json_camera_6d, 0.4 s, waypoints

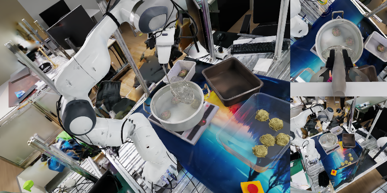R 75 -161 827, 2 58 81, 0 -82 58, 12. Camera 1006, -38 -65 -66
{"arm": {"position": [0.075, -0.161, 0.827], "rotation": [-1.000, 0.010, 0.022, 0.004, -0.815, 0.579], "gripper": 0.012}}

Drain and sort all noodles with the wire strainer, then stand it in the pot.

{"arm": {"position": [0.050, -0.147, 0.916], "rotation": [-0.993, 0.108, -0.054, -0.114, -0.692, 0.713], "gripper": 0.000}}
